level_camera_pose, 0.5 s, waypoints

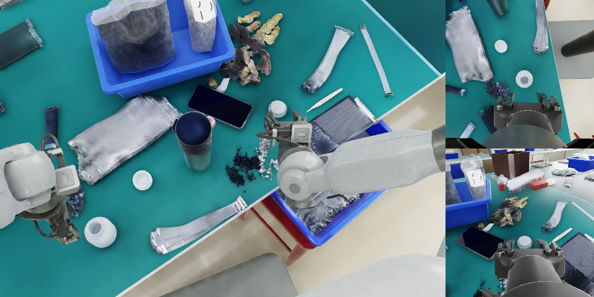R 152 987 510, -3 62 79, 100 2 2, 57. L -313 901 201, -1 100 0, 37 0 -93, 59. Camera 1064, 0 92 38, 100 0 0
R538747378497562579600502502057 L422725300499600500537500407059

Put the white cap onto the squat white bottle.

R538749375497564576600500503057 L422725300499600500537500407058
